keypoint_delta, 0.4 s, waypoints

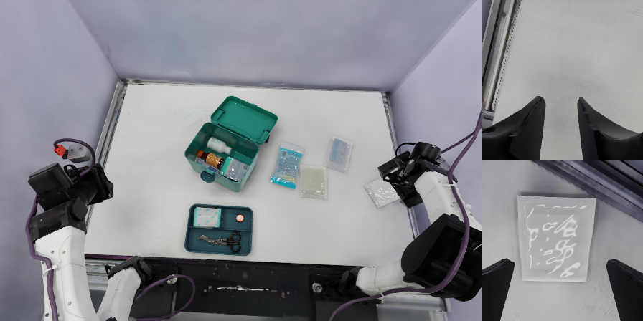R 517 800 244, 44 88 18, 42 -3 -91, 91. L -404 690 216, -17 72 68, 97 1 24, 34. Camera 866, 0 92 39, 100 0 0

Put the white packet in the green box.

R506505511499498508503500500
